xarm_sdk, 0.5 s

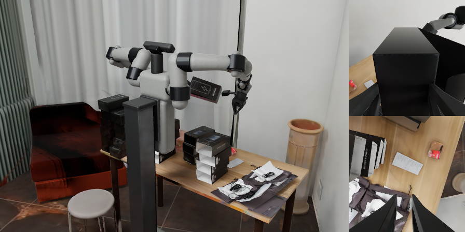R 425 -205 354, 2 25 -97, 97 23 8, 17. L 397 94 459, 31 -94 -15, -77 -34 54, 52. Camera -1144 -1067 969, 72 61 -34, 65 -76 0
right.set_servo_cartesian([425.0, -204.8, 353.8, 175.3, -13.7, 104.5])
right.set_gripper_position(163)
left.set_servo_cartesian([397.4, 94.0, 458.6, 105.7, -56.1, 5.2])
left.set_gripper_position(495)

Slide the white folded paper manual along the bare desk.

right.set_servo_cartesian([444.9, -190.4, 280.5, 178.6, -11.2, 94.4])
right.set_gripper_position(173)
left.set_servo_cartesian([372.0, 126.1, 462.2, 96.4, -45.7, 22.2])
left.set_gripper_position(426)
